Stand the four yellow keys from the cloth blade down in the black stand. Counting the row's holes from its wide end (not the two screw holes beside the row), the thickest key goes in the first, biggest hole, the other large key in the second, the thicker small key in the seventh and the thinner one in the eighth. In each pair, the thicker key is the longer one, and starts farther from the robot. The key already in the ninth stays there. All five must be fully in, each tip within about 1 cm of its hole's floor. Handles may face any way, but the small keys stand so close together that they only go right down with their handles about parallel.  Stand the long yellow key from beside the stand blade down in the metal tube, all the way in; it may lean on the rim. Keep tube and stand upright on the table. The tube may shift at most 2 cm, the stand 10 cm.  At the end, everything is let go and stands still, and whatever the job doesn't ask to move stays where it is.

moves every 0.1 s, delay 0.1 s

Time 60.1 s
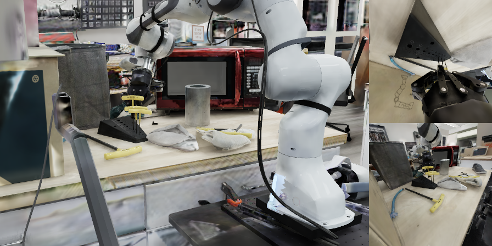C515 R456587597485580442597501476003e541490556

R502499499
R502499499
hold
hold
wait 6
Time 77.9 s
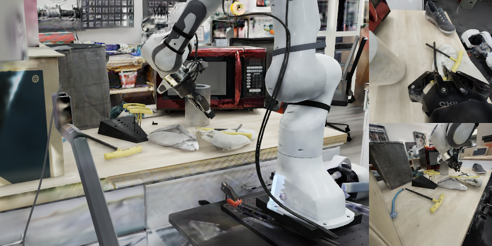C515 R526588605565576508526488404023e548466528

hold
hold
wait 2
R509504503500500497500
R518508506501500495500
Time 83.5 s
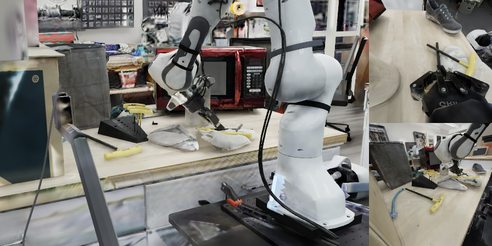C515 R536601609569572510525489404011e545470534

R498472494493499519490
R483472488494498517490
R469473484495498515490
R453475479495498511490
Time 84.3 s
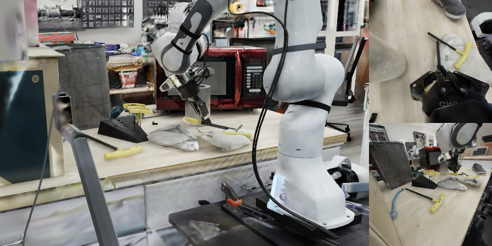C515 R521593606550587506528491404011e551465528

R426433509500506505490
R419436511504515510490
R414442512507523514490
R414449512510530517490
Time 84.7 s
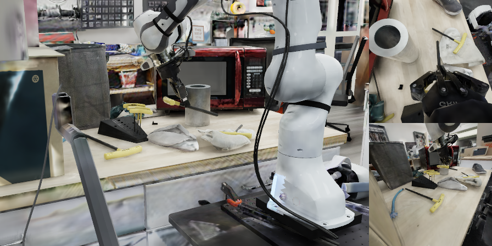C515 R501577610543590507520498402011e549466527

R414452512511533518490
R417455510512534519490
R419457509512535520490
R421459509513535521490
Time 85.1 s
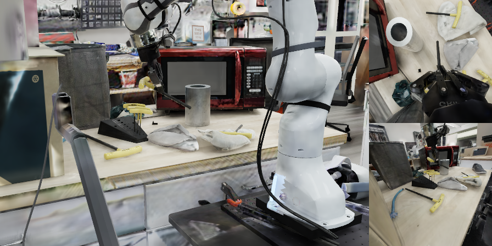C515 R478566615528596510486514402011e544468529

R423461509514535522490
R426464509515535522490
R429465509515534523490
R433468508515534523490
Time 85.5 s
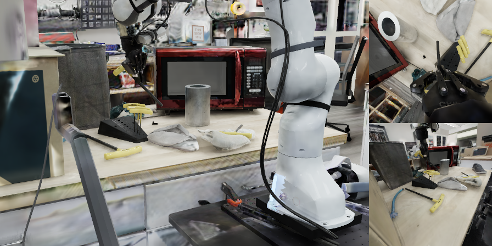C515 R457558619511598519448522417011e540470530

R437470509515534522490
R444473509515534521490
R448476510516533520490
R458481508515529517490
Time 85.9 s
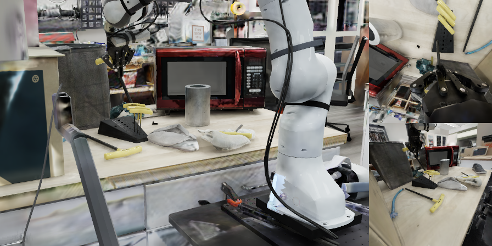C515 R440553622498595532418517445011e536472529

R467486507514525515490
R478488505511519511490
R485489504508514508490
R492487502506508505490
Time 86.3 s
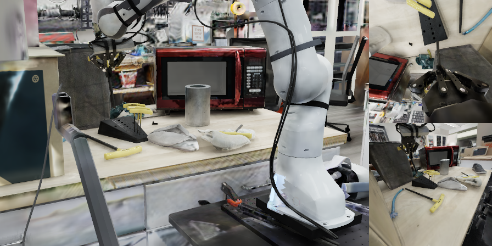C515 R431554624494589544405509470011e532474527

R495484500504504502490
R497483499503501501490
R498482498
R498483498
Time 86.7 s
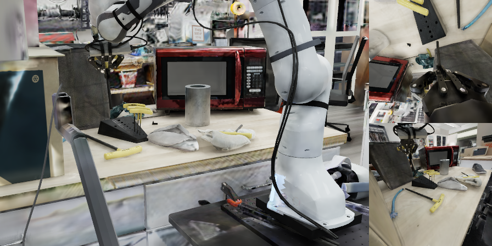C515 R430555625494588547403506475011e531475527

R498483497
R498484497
R500486497
R502491498
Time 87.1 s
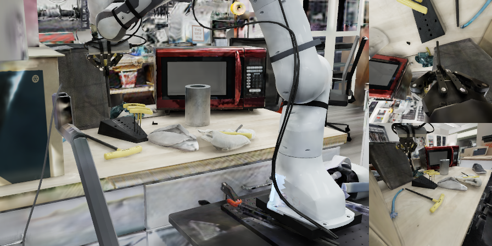C515 R429552625493587549403506475011e531475526

R504496499
R504500499
R503503499
R502503499
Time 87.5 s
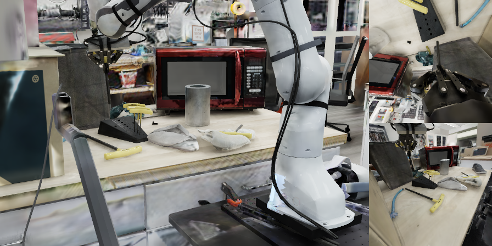C515 R429550625493587549403506475011e531474525

R501502499
hold
hold
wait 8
R504506498501500500490
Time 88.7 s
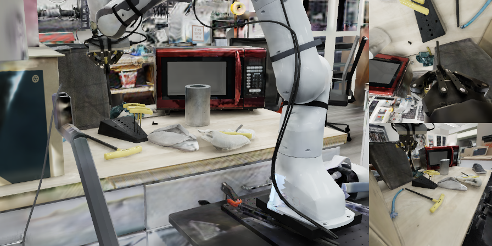C515 R430550624494587549403507475011e531474525

R508511496503500500490
R514517493504500501490
R517517491505501502490
R518515490505501503490
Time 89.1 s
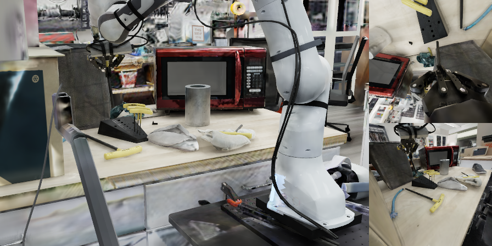C515 R431554624495586551404510474011e532474525

R514508491503502503490
R512506492503502504490
R510504493503502504490
R509505495503502504490
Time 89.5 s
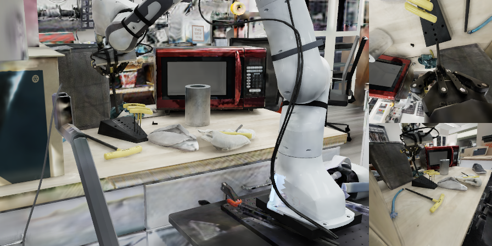C515 R435558622495584553404511473011e534472523

R508505495502502504490
R506504496502502504490
R505504497502502503490
R503505498502502503490
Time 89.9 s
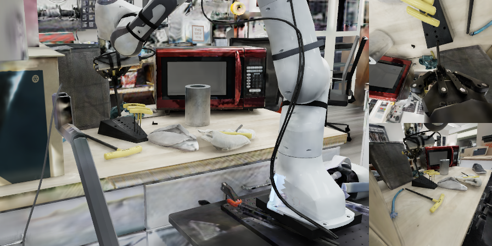C515 R437561621495583555404511474011e535471522

R502504498502502503490
R501502499501502504490
R500500499501502504490
R500498500501502504490
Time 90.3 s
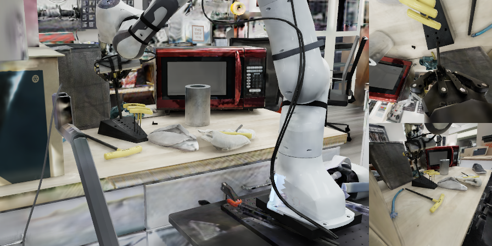C515 R438563620495583556404512474011e535471522

R499497500501502504490
R499497500501502503490
R499497500501502503490
R500497500501501503490
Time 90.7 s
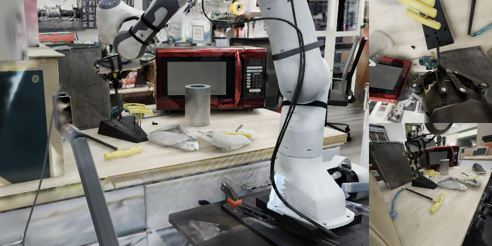C515 R438563620494583556404511474011e535470522

R500498499
hold
hold
hold
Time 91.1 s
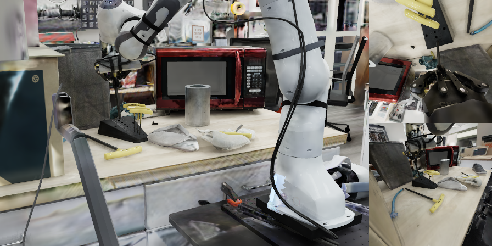C515 R438562620493582557404509475011e535470521

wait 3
R499502502
R498504503
R497506504
R496507505
R495509506
R494510506
R496509504502500501490
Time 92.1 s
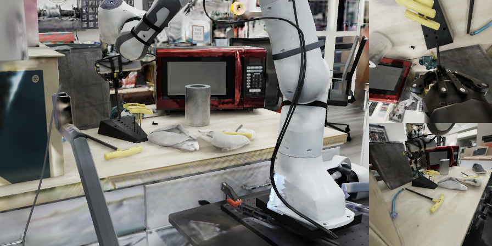C515 R438563620492582557404509475011e535470521

R498508502504500503490
R500507500506500504490
R502507497506501505490
R504506494506501505490
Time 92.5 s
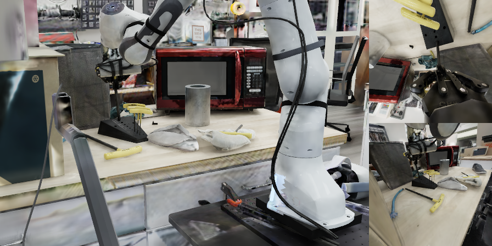C515 R438564621490579560403507475011e535470521

R506505493505501505490
R505502494504500503490
R505502495503500503490
R504503496
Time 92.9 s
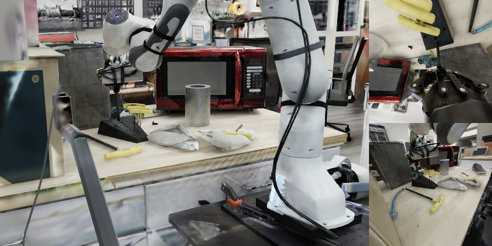C515 R439566619487575565403504475011e535469519

R503503498
R502505499
R501507499
R500507500
